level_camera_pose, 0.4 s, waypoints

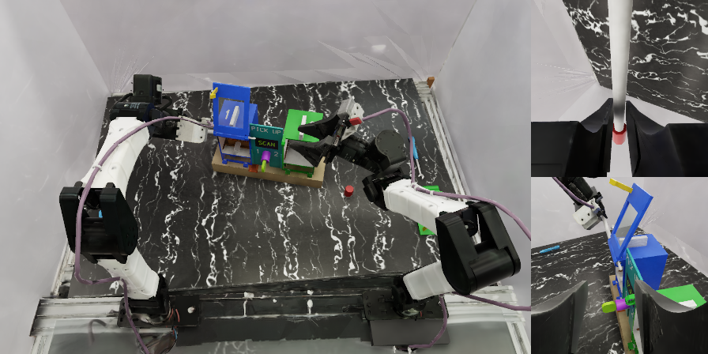R 63 683 519, -90 -17 40, 41 0 91, 49. L -299 766 627, 7 82 56, -16 57 -81, 10. Camera 967, -2 86 51, 100 3 0
R516671380410483540541500591049 L425691407507582556484557419010

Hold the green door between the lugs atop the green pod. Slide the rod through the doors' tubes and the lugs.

R516671380410483540541500591050 L427691407511583555484556419000
